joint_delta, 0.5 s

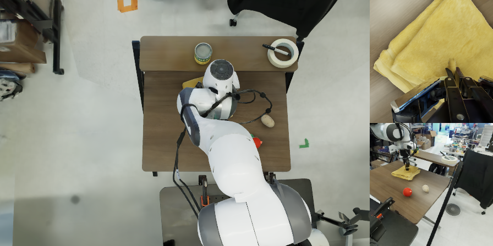R joints 21 59 -14 -84 20 142 32, 694 117 38, 1 3 -100, 56 83 3, 9. Camera 419 225 1095, 16 -1 -99, -2 -100 0

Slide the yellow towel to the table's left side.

R576454487418496523570491
